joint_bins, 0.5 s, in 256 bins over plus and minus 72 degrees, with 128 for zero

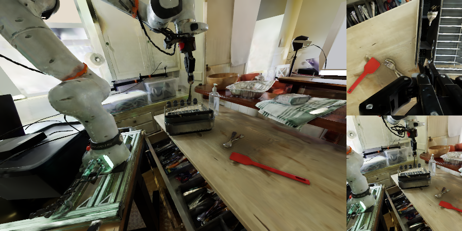R joints 1 -24 13 -135 2 114 14, 427 107 372, 5 -4 -100, 2 100 -3, 7. Camera 291 -451 451, 5 90 -43, 99 -11 -11

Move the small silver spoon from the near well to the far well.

127 141 129 133 123 135 130 1
